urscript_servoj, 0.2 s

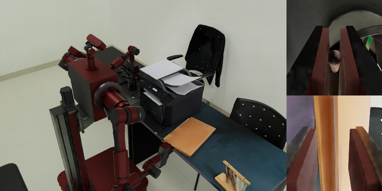R joints 71 -59 -101 -98 30 -1 -93, 352 -371 24, 93 23 -28, 28 5 96, 16. L joints -134 -91 87 -69 3 108 10, 624 493 112, 8 -1 -100, -13 -99 0, 5. Camera -544 -1269 1334, 48 67 -56, 81 -59 0
servoj([1.2359, -1.0341, -1.7546, -1.7044, 0.5277, -0.0210, -1.6315]) # right
rq_move(209) # right
servoj([-2.3442, -1.5925, 1.5175, -1.2008, 0.0464, 1.8886, 0.1745]) # left
rq_move(241) # left

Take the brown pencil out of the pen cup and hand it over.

rq_move(215) # right
servoj([-2.4001, -1.5910, 1.5250, -1.1585, 0.0414, 1.9011, 0.1699]) # left
rq_move(255) # left
